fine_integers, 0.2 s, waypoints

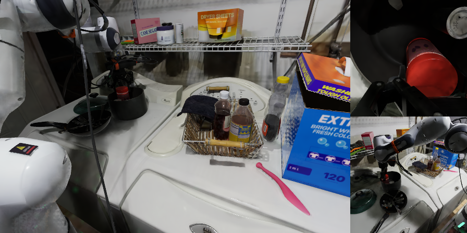R 612 326 102, -1 0 -100, -82 58 1, 63. Camera -17 -358 452, 74 44 -51, 47 -88 -7
61215,32593,10232,14446,-27816,-142,6335

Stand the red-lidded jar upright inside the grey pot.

60839,32278,10231,14471,-27863,-32,7564
